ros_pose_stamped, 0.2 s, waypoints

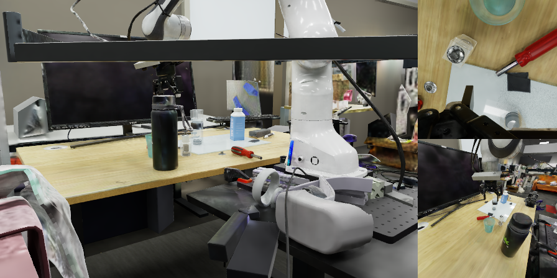R 550 139 185, -10 -4 -99, 97 20 -10, 87. Camera -585 776 286, 80 -58 -18, -59 -81 0
pose: {position: {x: 0.5500, y: 0.1395, z: 0.1851}, orientation: {x: -0.630, y: -0.775, z: 0.045, w: 0.026}}
gripper: {position: 0.0870}

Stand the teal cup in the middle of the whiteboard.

pose: {position: {x: 0.5534, y: 0.1749, z: 0.1639}, orientation: {x: -0.644, y: -0.763, z: 0.056, w: 0.007}}
